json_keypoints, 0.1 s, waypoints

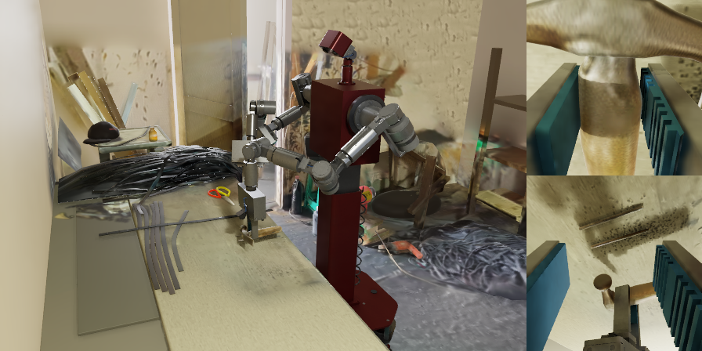R 400 18 169, 17 39 -91, -92 38 -1, 39. L 456 211 64, -3 -1 -100, 6 -100 1, 25. Camera 952 1677 842, -32 -88 -34, -94 34 0
{"right": {"points": [380.3, -27.8, 277.4, 428.0, 7.1, 168.9, 373.0, 29.8, 168.3]}, "left": {"points": [460.5, 212.6, 183.8, 457.8, 188.5, 64.1, 455.1, 233.9, 63.7]}}

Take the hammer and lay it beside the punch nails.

{"right": {"points": [381.6, -27.6, 277.6, 427.9, 7.4, 168.6, 373.6, 29.2, 168.2]}, "left": {"points": [463.2, 239.1, 173.3, 457.7, 229.9, 53.4, 460.5, 249.7, 53.4]}}
